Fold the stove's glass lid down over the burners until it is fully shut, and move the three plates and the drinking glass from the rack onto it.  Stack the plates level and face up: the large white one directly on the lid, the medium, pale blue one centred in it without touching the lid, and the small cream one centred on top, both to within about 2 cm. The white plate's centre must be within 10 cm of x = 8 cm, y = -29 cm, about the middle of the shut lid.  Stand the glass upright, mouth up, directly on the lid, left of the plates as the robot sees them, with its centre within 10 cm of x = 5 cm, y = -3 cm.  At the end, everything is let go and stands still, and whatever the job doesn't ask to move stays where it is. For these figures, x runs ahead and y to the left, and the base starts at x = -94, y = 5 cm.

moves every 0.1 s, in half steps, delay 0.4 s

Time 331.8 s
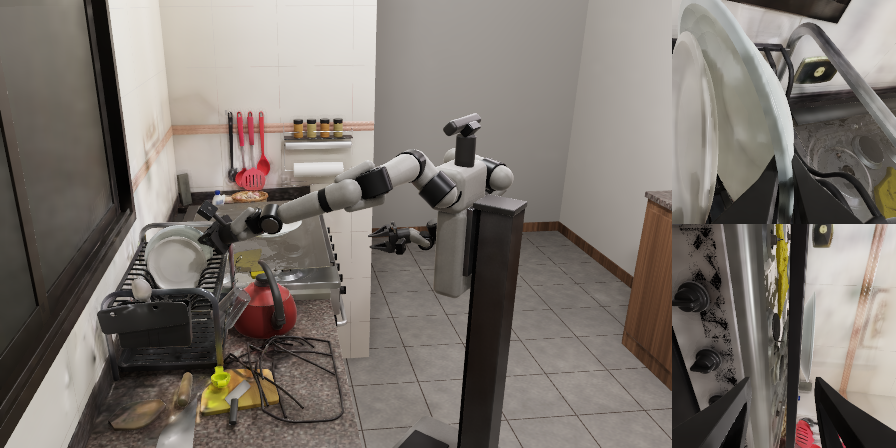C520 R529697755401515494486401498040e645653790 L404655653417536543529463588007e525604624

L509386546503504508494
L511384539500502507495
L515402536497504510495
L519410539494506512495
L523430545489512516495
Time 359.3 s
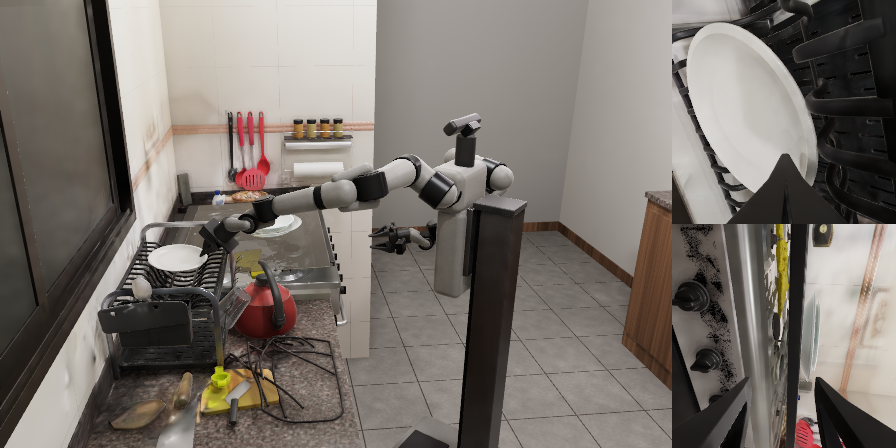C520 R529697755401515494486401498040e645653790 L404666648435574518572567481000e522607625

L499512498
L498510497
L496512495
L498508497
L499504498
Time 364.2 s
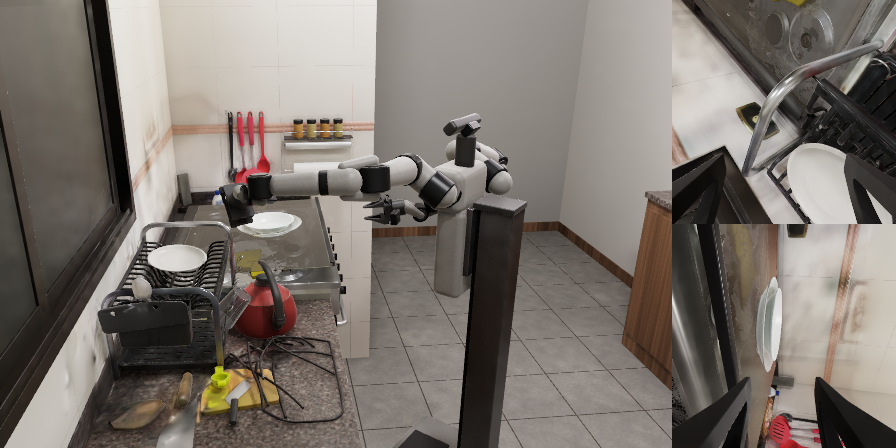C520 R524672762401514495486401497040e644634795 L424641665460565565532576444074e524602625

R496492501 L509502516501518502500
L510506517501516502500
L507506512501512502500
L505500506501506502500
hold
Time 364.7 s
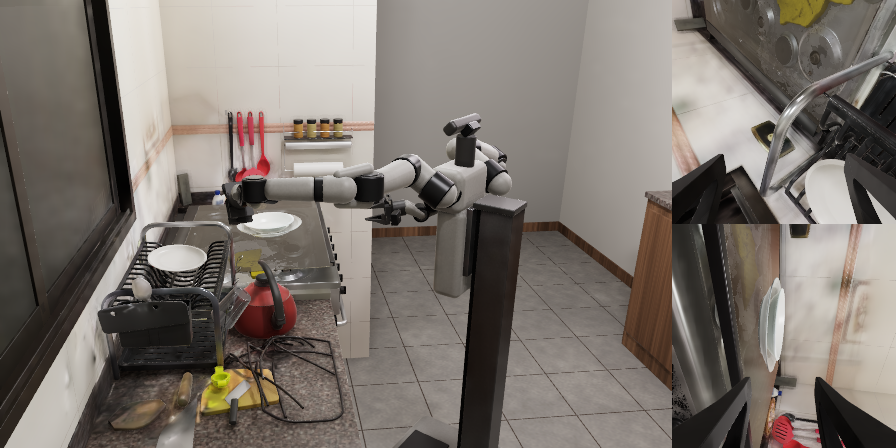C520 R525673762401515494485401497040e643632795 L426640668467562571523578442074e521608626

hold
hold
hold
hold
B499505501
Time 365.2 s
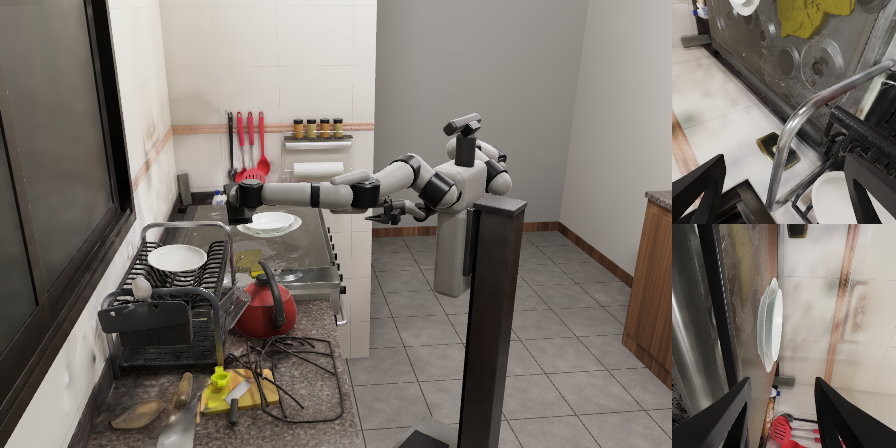C520 R525672762401514494486401497040e643632795 L427641670471562573519579441074e518611627

B498509501
B497514500
B497518500
B498519500
B498520500
B498519500
B498519500
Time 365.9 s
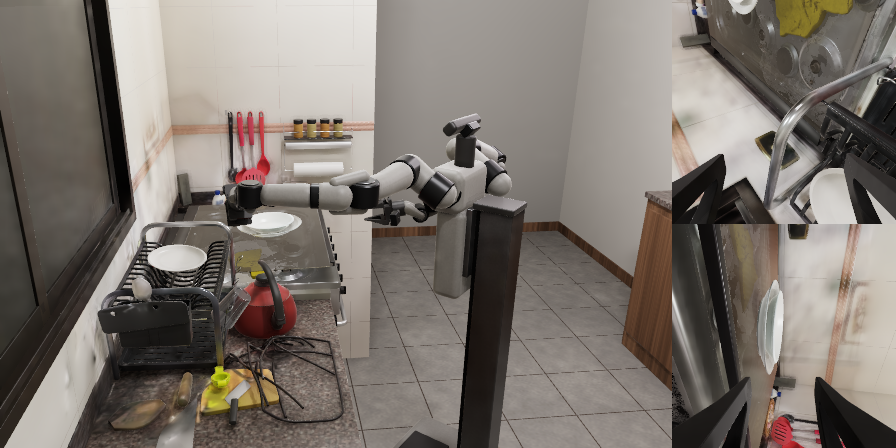C520 R524673760401514494486401497040e642632794 L426641668471562573519579441074e518611626

B498519500
B498519500
B498519500
B498519500
B498519500
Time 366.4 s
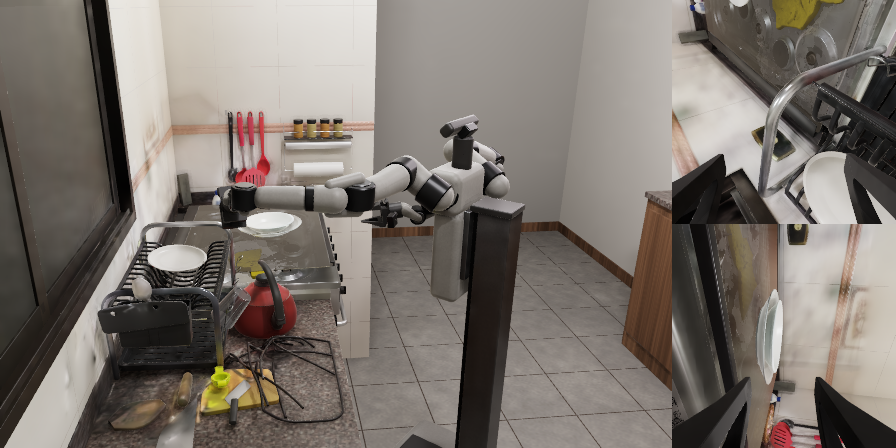C520 R521673755401514494486401497040e639632788 L423641663471562573519579441074e515611620

B498520500
B498520500
B498520500
B498519500
B498519500
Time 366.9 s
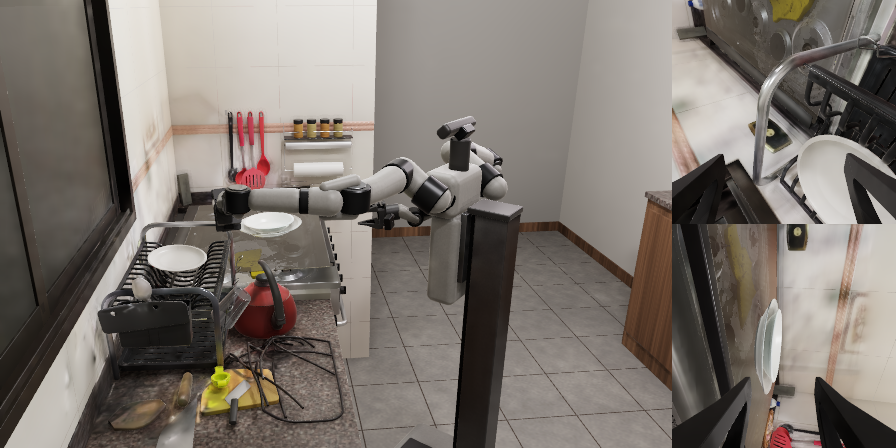C520 R518673750401514494486401497040e636632783 L420641658471562573519579441074e512611615

B498519500
B498519500
B498519500
B498519500
B498519500
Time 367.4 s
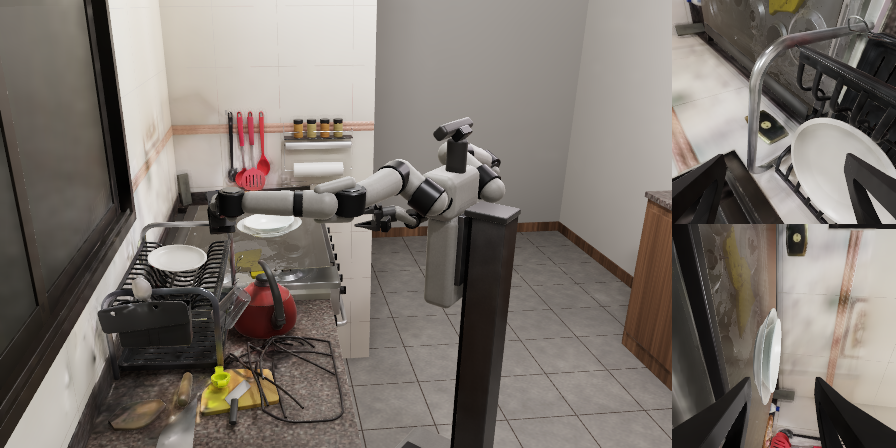C520 R515673745401514494486401497040e633632778 L417641653471562573519579441074e508611610

B497519500
B497519500
B497519500
B498520500
B498520500
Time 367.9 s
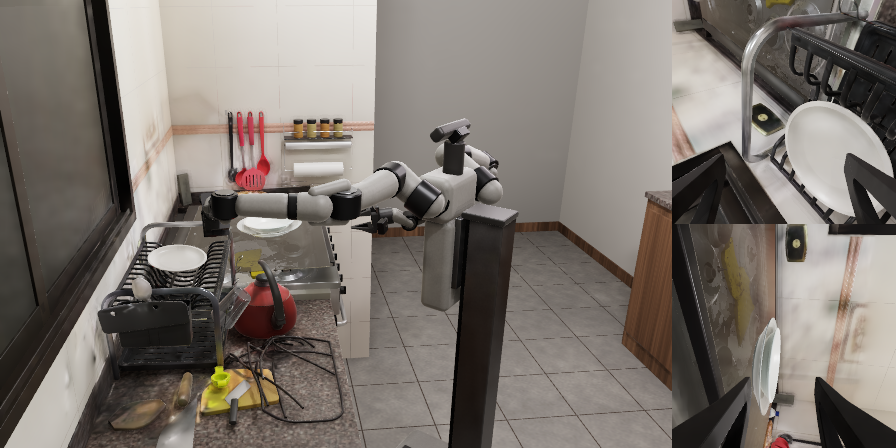C520 R512673740401514494486401497040e630632773 L414641648471562573519579441074e505611605

B498520500
B498519500
B498519500
B498519500
B498519500
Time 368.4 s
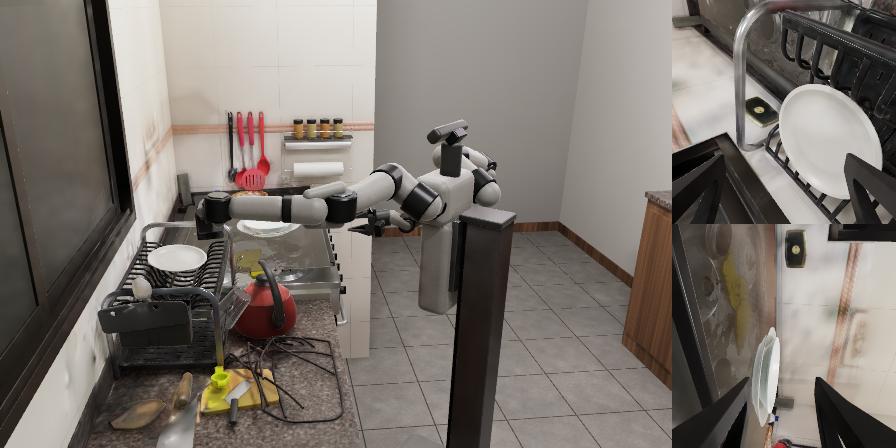C520 R509673734401514494486401497040e627632767 L411641642471562573519579441074e503611600

B498519500
B498519500
B498519500
B498519500
B498520500
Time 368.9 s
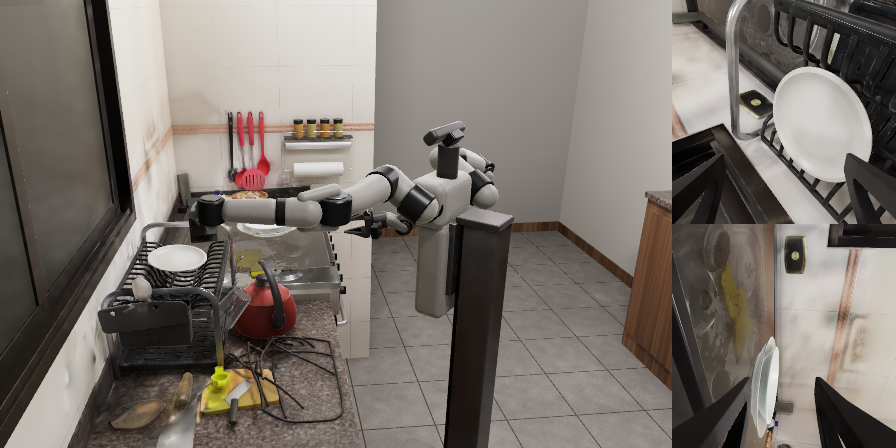C520 R506673729401514494486401497040e624632762 L408641637471562573519579441074e499611594

B498520500
B498515500
B499510500
hold
hold
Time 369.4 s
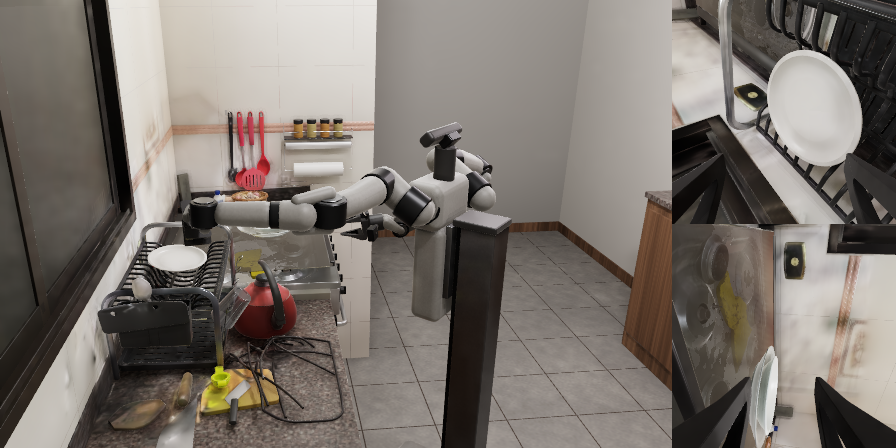C520 R503673724401514494486401497040e621632757 L405641632471562573519579441074e497611589

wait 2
L488524501499496498510
L476548505499492498510
L468564507500488497506
L469568508502488496500
L470558510500490497500
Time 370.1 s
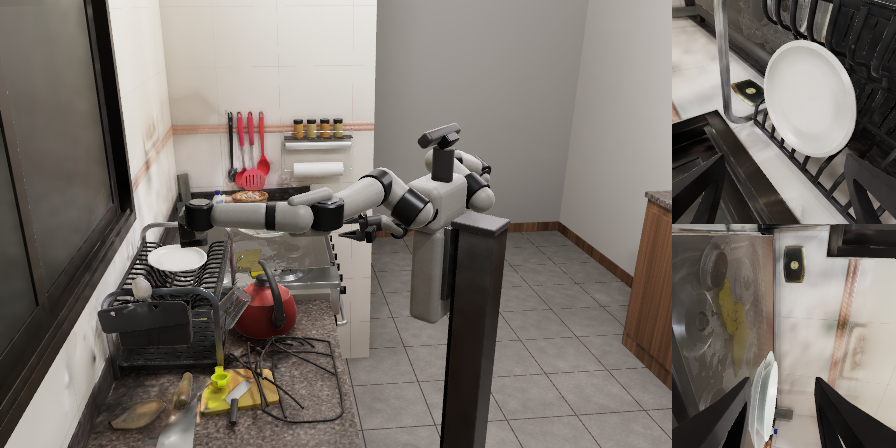C520 R501673721401514494486401497040e619632755 L404641629471562573519578441076e495612587

L472552509500490497500
L474544509500490497500
L477540510500492497500
L481528514
L482522516
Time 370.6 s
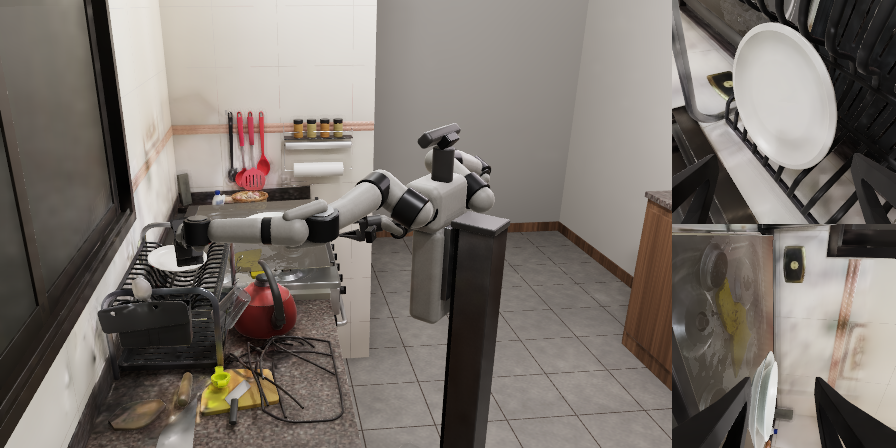C520 R501673721401514494486401497040e619632755 L398655632467563570524577441083e492620589

L488508511
L489504508
L490506510
L488510511
L492508506
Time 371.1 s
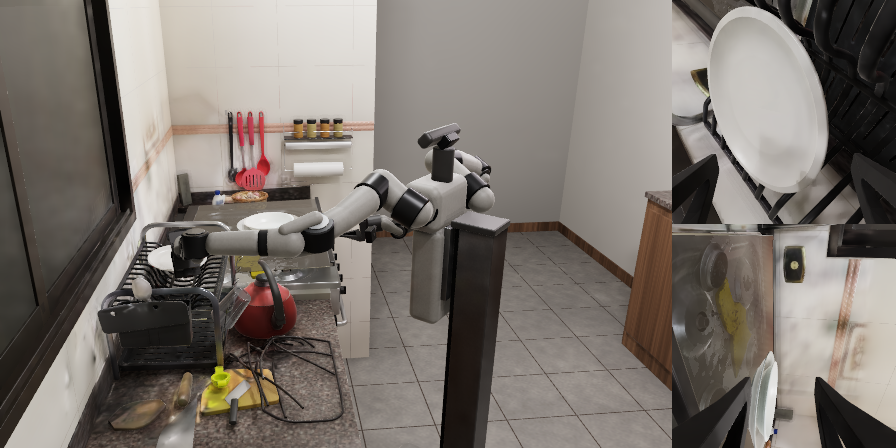C520 R501673721401514494486401497040e619632755 L394664635466564569527577443083e489627593

L492504503
L495504506
L492506506
L490508507
L494504505
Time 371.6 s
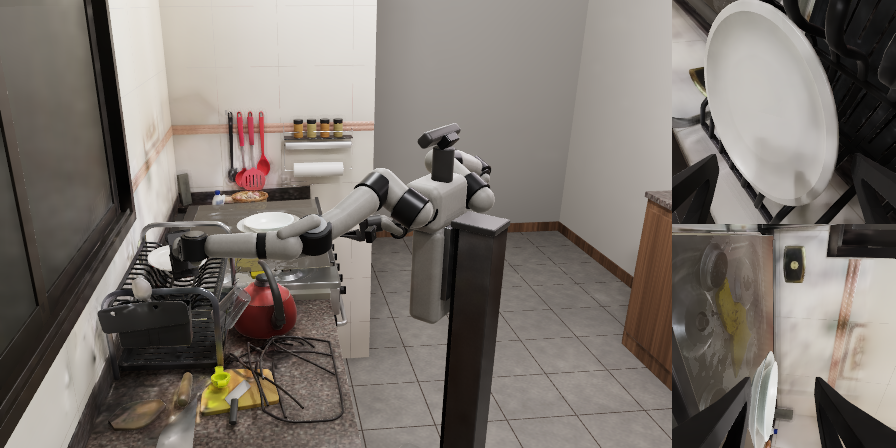C520 R501673721401514494486401497040e619632755 L392666637465563569527577443083e488629595

hold
hold
L499498496
L499498496
hold
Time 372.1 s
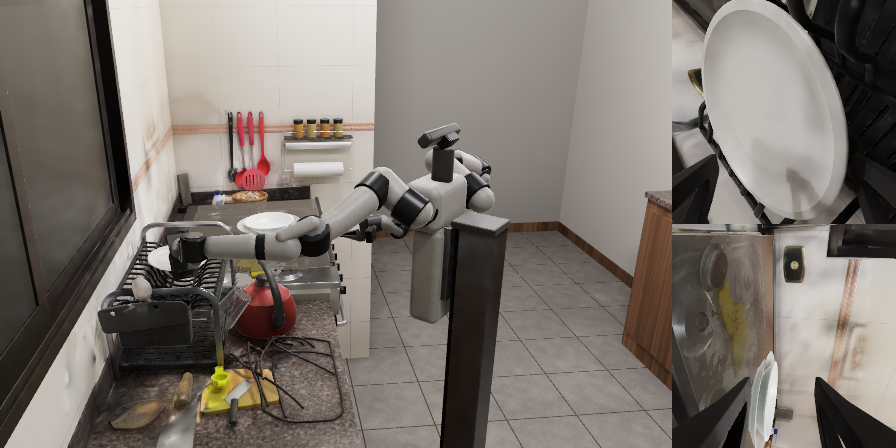C520 R501673721401514494486401497040e619632755 L391667639465563569527578443083e487630598

L496498501501498502485
L495496504504500502485
L497488500508500504474
L502486496508500504484
L505484494508500504474
L505484486508498504485
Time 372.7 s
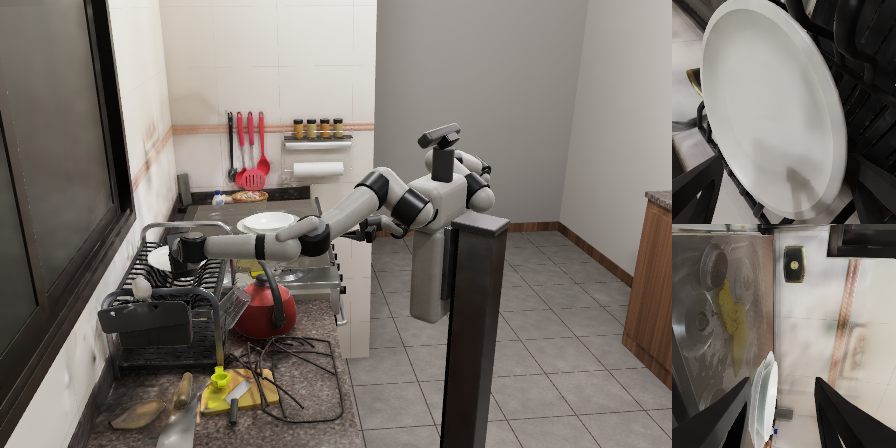C520 R501673721401514494486401497040e619632755 L391667639465563569527577443067e487630597

L504488485508498504475
L504496489508500504484
L503498490507500502474
L504500492505500504484
L502496496504500502492
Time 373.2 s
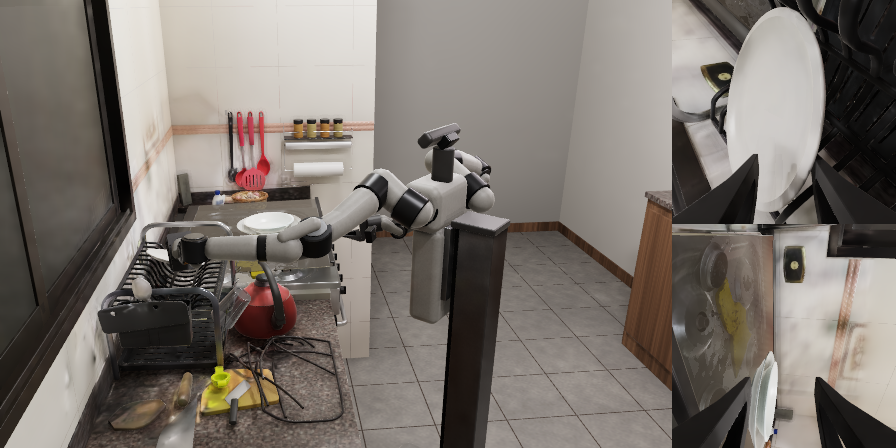C520 R501673721401514494486401497040e619632755 L392665637463559572525581447027e488631595

L499496496
L499494498
L499496498
hold
hold
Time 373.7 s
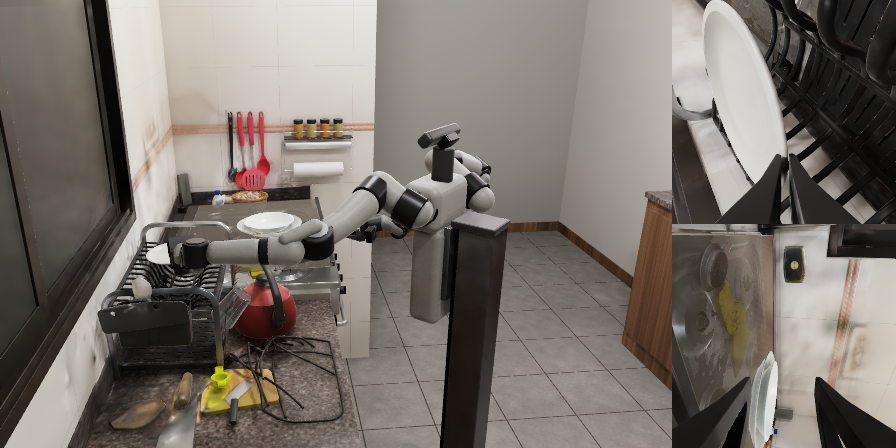C520 R501673721401514494486401497040e619632755 L393666636463556574524583450005e489631593

L502490493
L503484488
L505478484
L506476485
L505472486
L504472489
L507464492
L507454492
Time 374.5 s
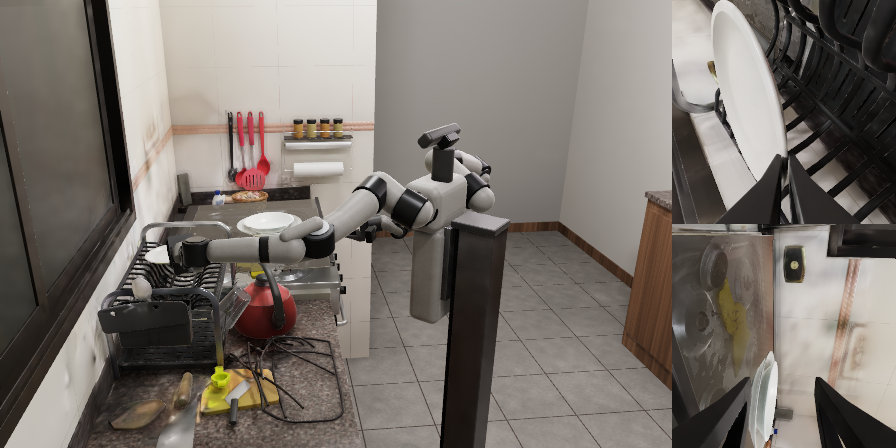C520 R501673721401514495486401497040e619632755 L393663633462556574525583450005e490629592

L506446498
L506444501
L506438505500504503497
L506436505
L510432513501506502497
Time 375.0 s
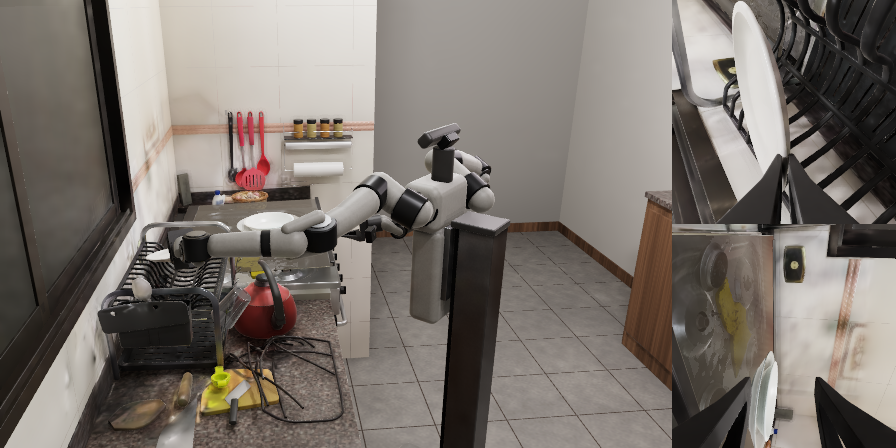C520 R501673721401514495486401497040e619632755 L395658630463556574526583450004e491625590

L513434510498506501497
L516434518500510500497
L513432518501508502497
L506454508
L503474508
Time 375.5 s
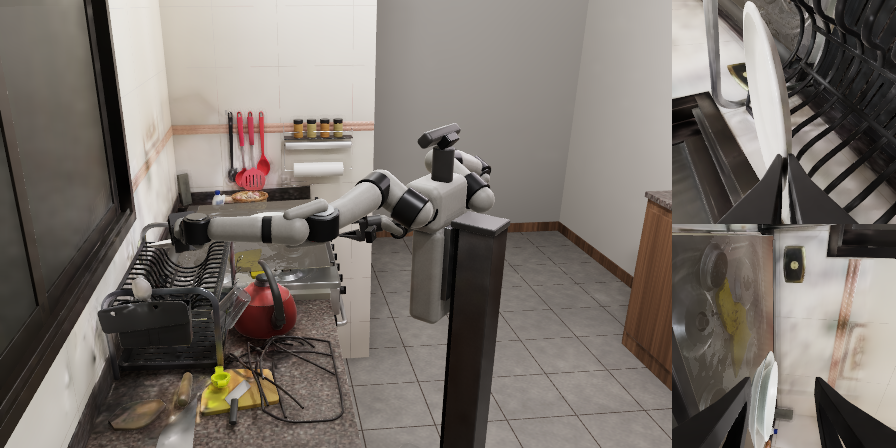C520 R501673721401514494486401497040e619632755 L397646631465558573525581447004e492618589

L501494504
L501492504
L501490504
L501490504
L501490504
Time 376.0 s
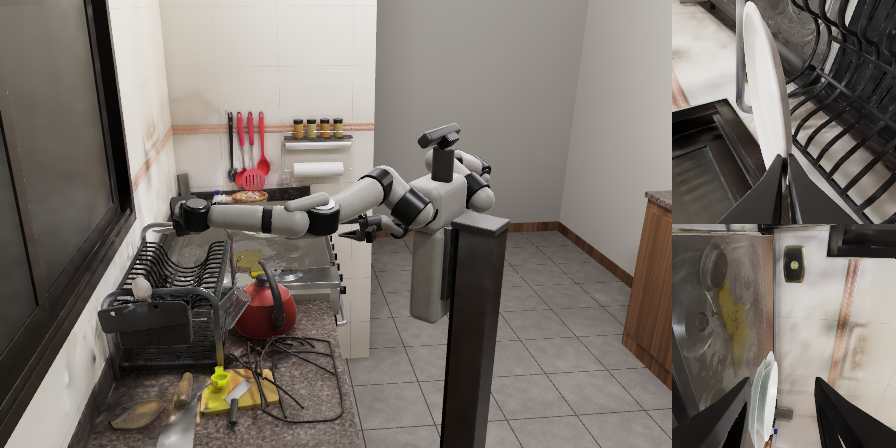C520 R501673721401514495486401497040e619632755 L399638633468559574523581446004e492615589

L500492503
L500494503
L498494501
L501494502
L500494500
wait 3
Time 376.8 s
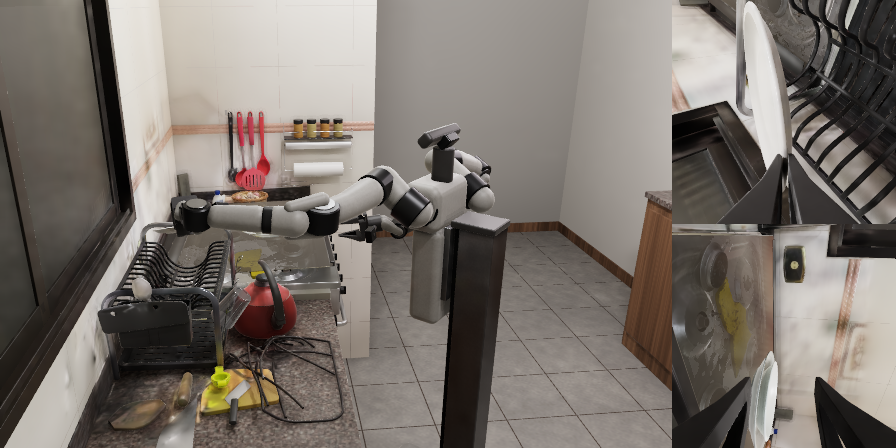C520 R501673721401514495486401497040e619632755 L399638633468559574522581446004e493614589

L510500517507498502497
L522496536515496506497
L531496542516496508497
L528496531515492506497
L515498514506494505497
L515494516506496505497
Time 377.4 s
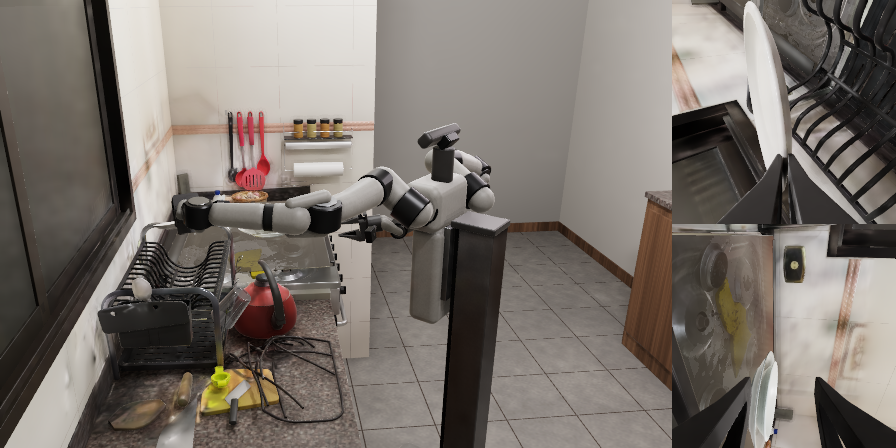C520 R501673721401514494486401497040e619632755 L400636637466553578521584451004e494612588

L512490519509494506497
L519492528509498506497
L509496516505498504497
L506494508504498505497
L506494508504496505497
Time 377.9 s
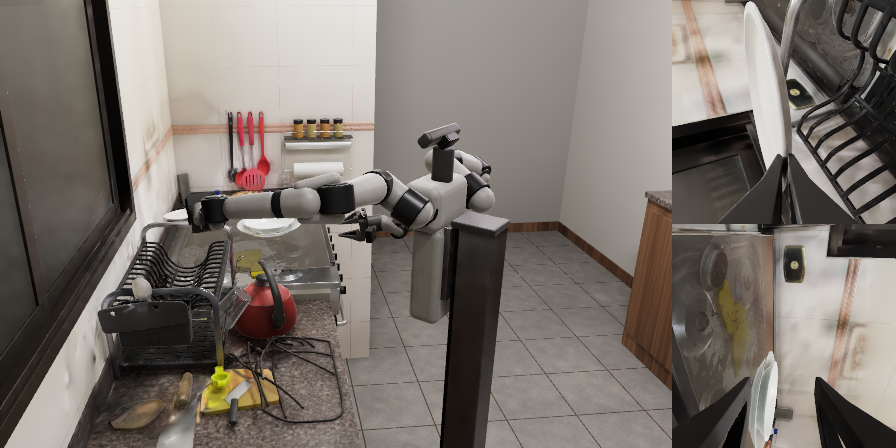C520 R501673721401514494486401497040e619632755 L406635645460541582519591463004e502601584

L510496513505498504497
L510496513
L506496511504498505497
L506494511504498505497
L507498510504498502497
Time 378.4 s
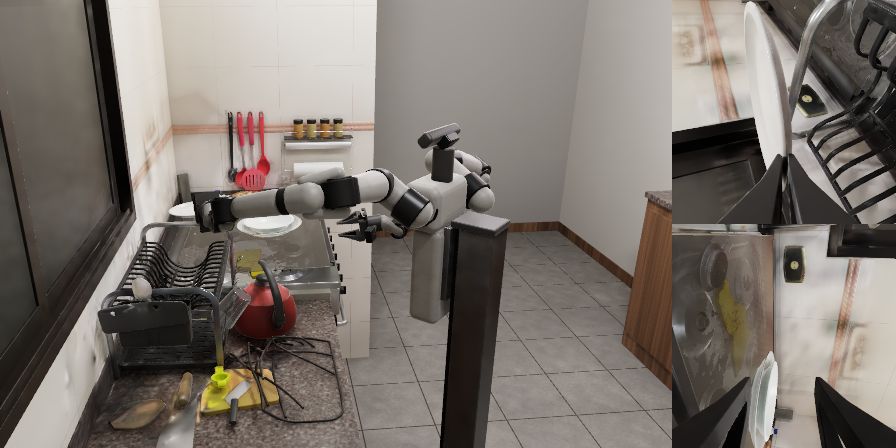C520 R501673721401514494486401497040e619632755 L409634649458536583517593469004e504598583

L504498505
hold
L498498497
hold
hold
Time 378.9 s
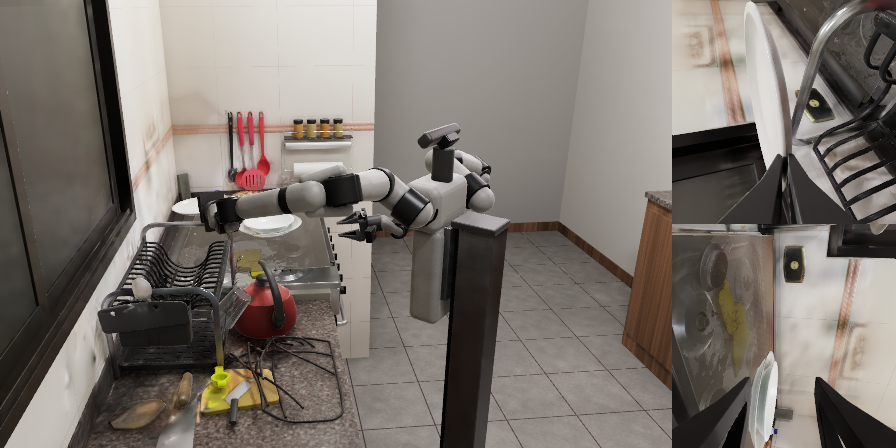C520 R501673721401514494486401497040e619632755 L410634652457532584516595472004e505597583

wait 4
B501496500
B501491500
B502486501
B502482501
B502481500
B502481500
B502481500
B503481500
B503481500
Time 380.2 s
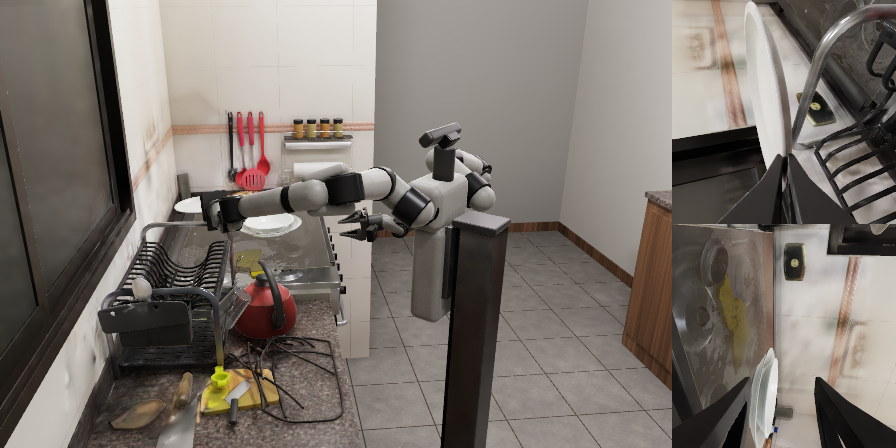C520 R503673724401514494486401497040e621632757 L412634654456532584516595473004e507597585

B503481500
B502481501
B502481501
B502481500
B502481500
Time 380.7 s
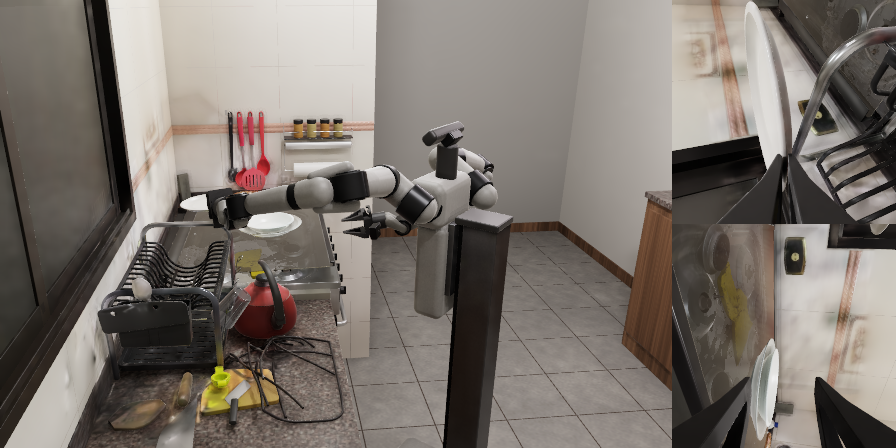C520 R506673729401514494486401497040e623632762 L415634660456532584516595473004e510597590

B502480500
B502480500
B502480500
B502481500
B502481500
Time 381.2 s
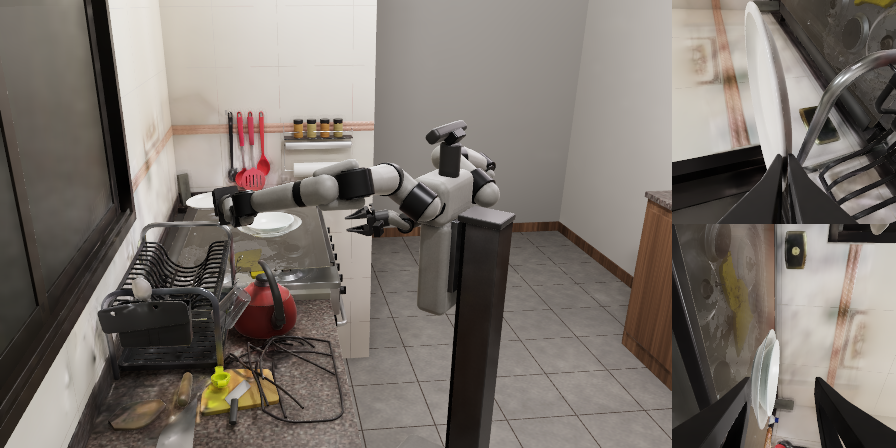C520 R509673734401514494486401497040e626632768 L418634665456532584516595473004e513597596

B502481501
B503481501
B503481500
B503481500
B502481500
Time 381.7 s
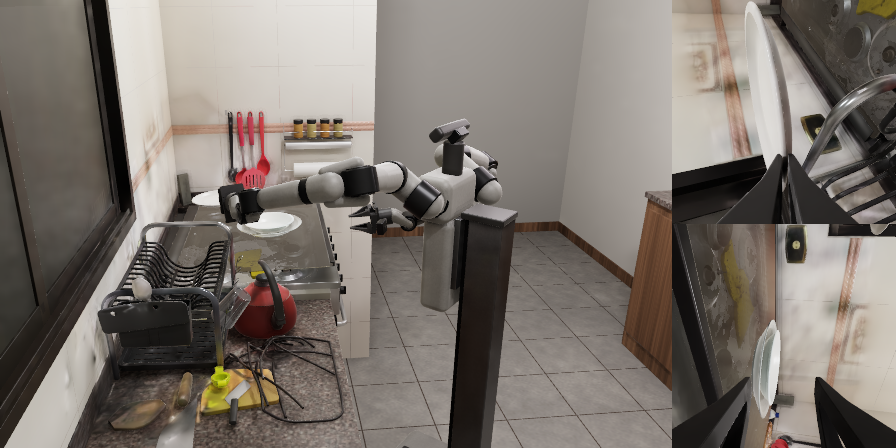C520 R512673740401514494486401497040e629632773 L421634670456532584516595473004e516597601

B502481501
B502481501
B502481500
B502481500
B502481500
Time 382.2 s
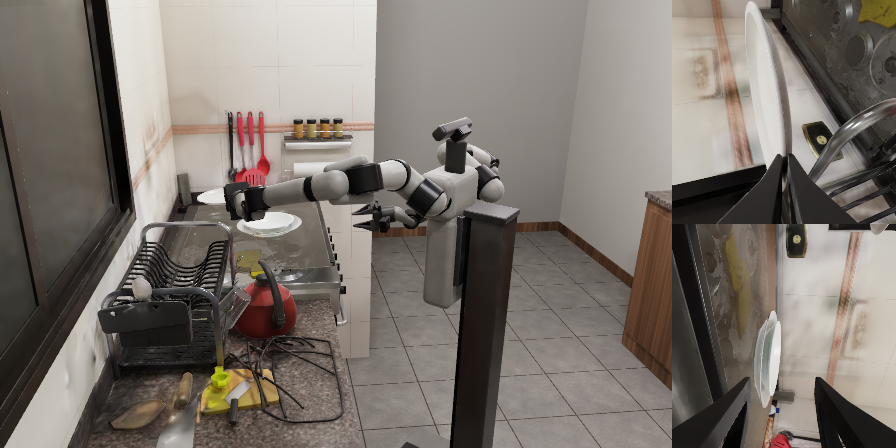C520 R514673745401514494486401497040e632632778 L424634675456532584516595473004e519597606

B502481500
B502481500
B502480500
B502480501
B503480501
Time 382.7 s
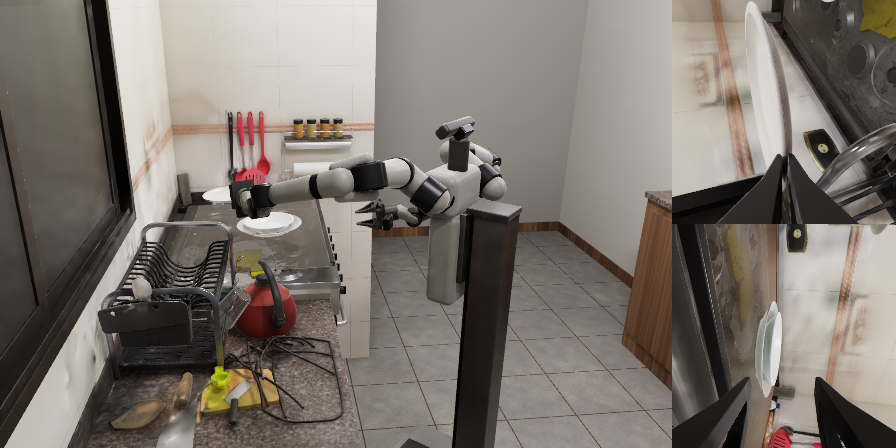C520 R517673750401514494486401497040e635632783 L427634680456532584516595473004e522597611

B503481500
B503481500
B502481500
B502481500
B502481500
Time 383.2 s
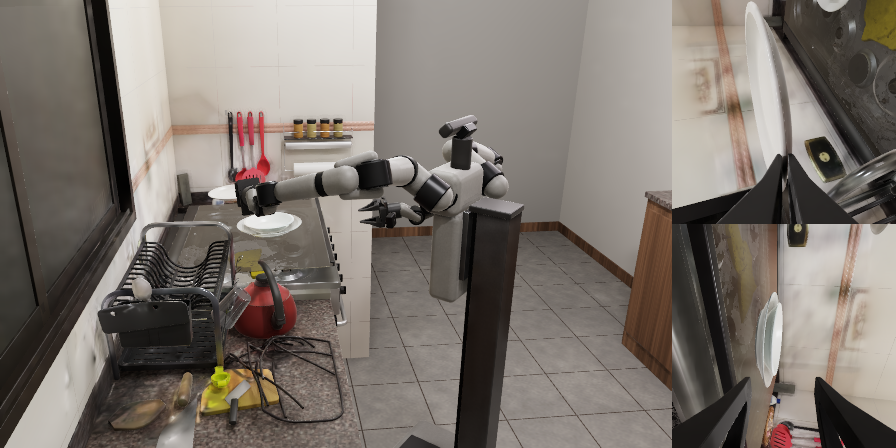C520 R520673755401514494486401497040e638632789 L430634685456532584516595473004e525597616

B501486500
B501491500
hold
hold
hold
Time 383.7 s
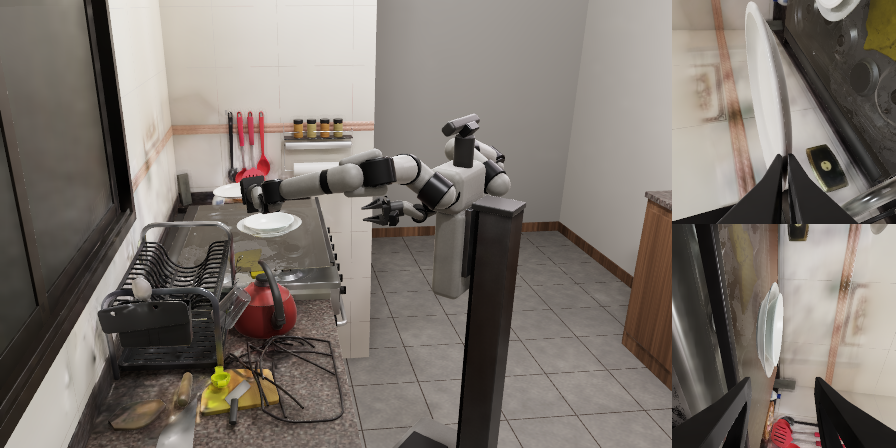C520 R523673760401514494486401497040e641632794 L433634691456532584516595473004e527597621

hold
L506508528
L510520557498498501497
L513520555
L513526555500498497497
L508530558
L509528553
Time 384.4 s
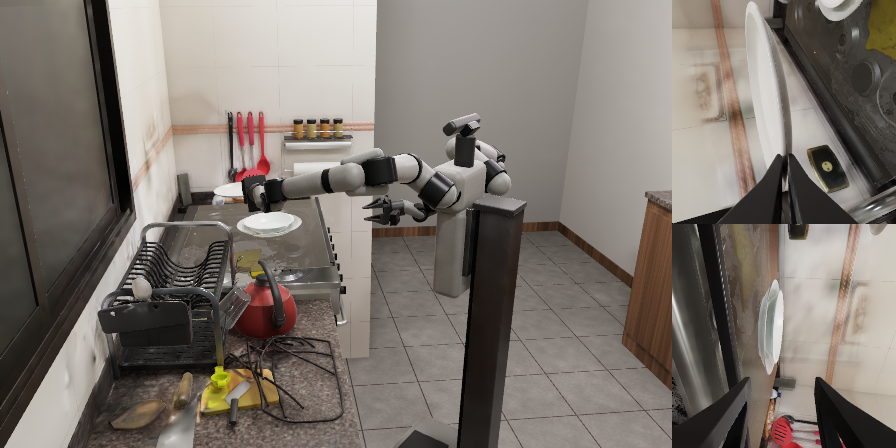C520 R524673761401514494486401497040e642632795 L433634694454532583516595472004e528597623

L515530561499500498497
L508528561
L513524555
L515526558500500497497
L509532560
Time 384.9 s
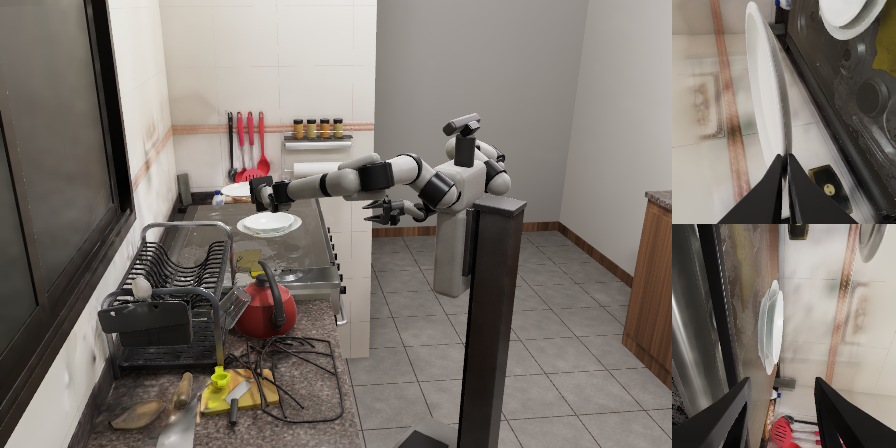C520 R524673761401514494486401497040e642632795 L435639707452530583515595474004e526601623

L512528556498498497497
L515530561
L512530563499496498497
L511524556
L519530560
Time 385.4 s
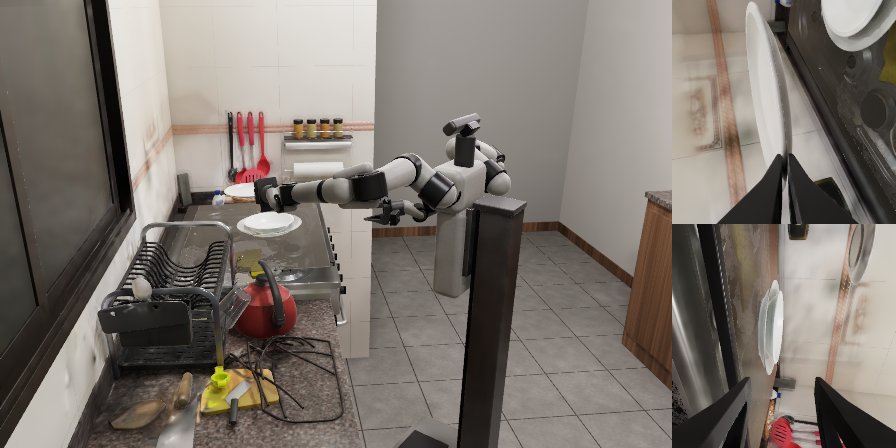C520 R524673761401514494486401497040e642632795 L437644721450530581515595474004e522607625

L511534562499498498497
L512530553
L520534557499500496497
L515540561
L514532549
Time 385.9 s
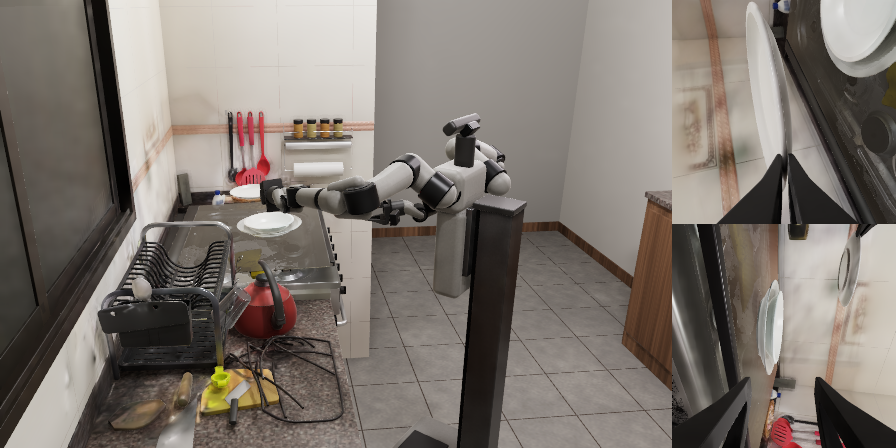C520 R524673761401514494486401497040e642632795 L439648734448530580515595474004e517617628

L517536550499498496497
L510544550498494497497
L511532542
L516536545
L508540548
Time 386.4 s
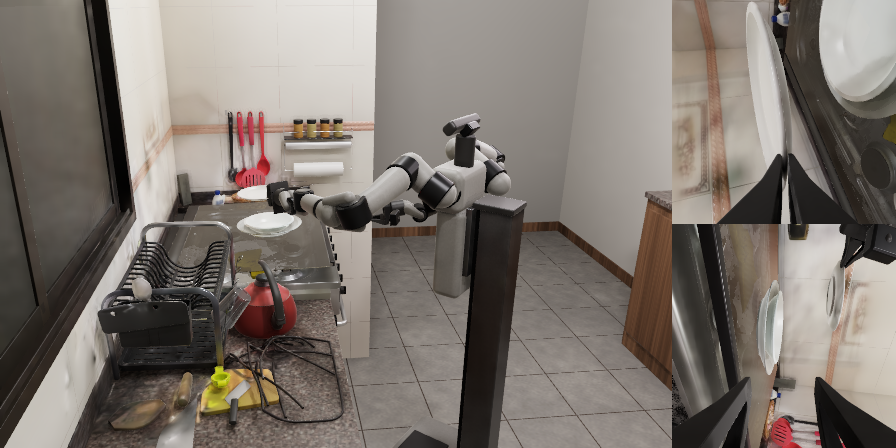C520 R524673761401514494486401497040e642632795 L442654747448529580516596475004e513628635

L507536537
L517536540498500497497
L510530537
L514530542
L513522528
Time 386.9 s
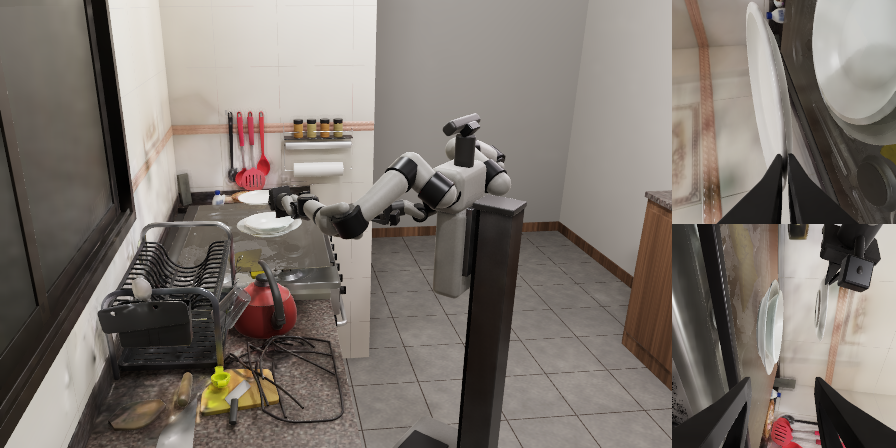C520 R524673762401514494486401497040e642632795 L443662757446530579516596475004e510637642

L508518521
L501516519499498498497
L505520521
L510518520
L507516517
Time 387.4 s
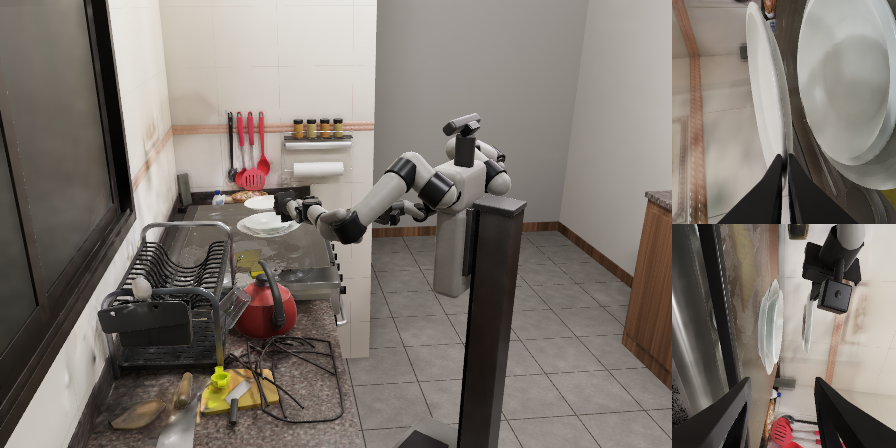C520 R524673762401514494486401497040e642632795 L446668764446530579517595475004e510643648

L505514514497498500497
L506514515
L507514517
L507512512
L504508505
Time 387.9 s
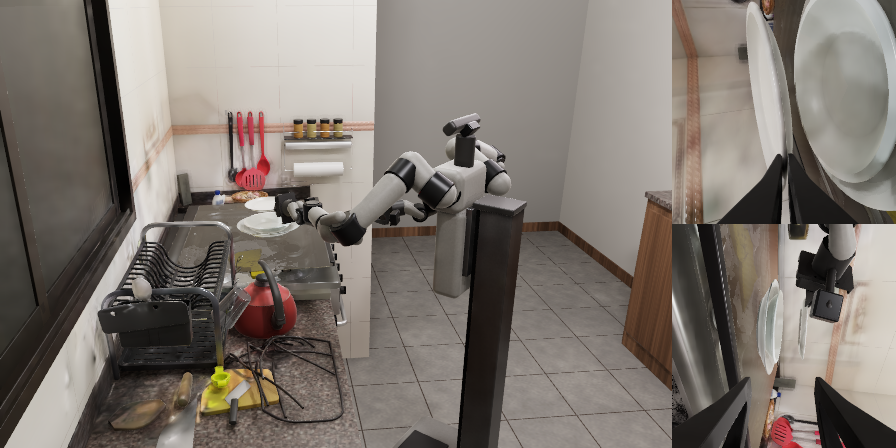C520 R524673762401514494486401497040e642632795 L446671767445530578517595475004e510645651

L504506505
L504506505
L505506504
L505504504
L504504502
